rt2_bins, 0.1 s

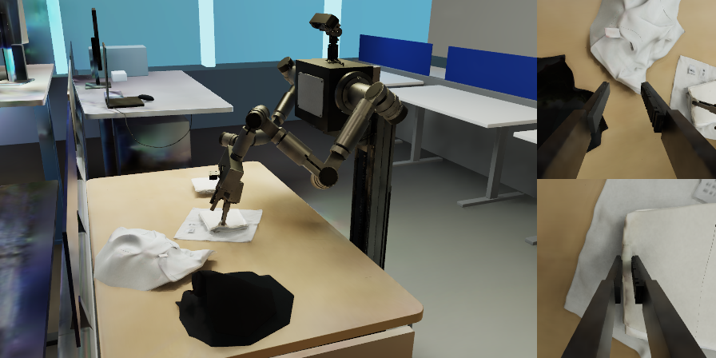R 543 23 48, 29 13 -95, -3 -99 -14, 9. L 652 299 249, 37 -25 -89, -25 -95 16, 33. Base. Head 0 50. Camera 1028 1716 862, -35 -87 -34, -93 37 0

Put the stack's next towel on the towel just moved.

0 128 128 128 128 128 128 255 128 128 128 128 128 128 163 128 128 128 128 128
